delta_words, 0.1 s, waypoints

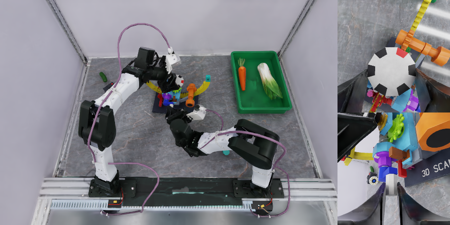R -22 817 467, -8 15 99, 55 83 -8, 15. L -6 765 579, 83 49 28, 33 -2 -95, 70. Camera 948, -4 88 48, 100 4 0

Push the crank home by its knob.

R right 2 down 22 near 3 tipnear 1 ccw 2 tipright 2 close 15 L left 1 tipaway 0 close 2
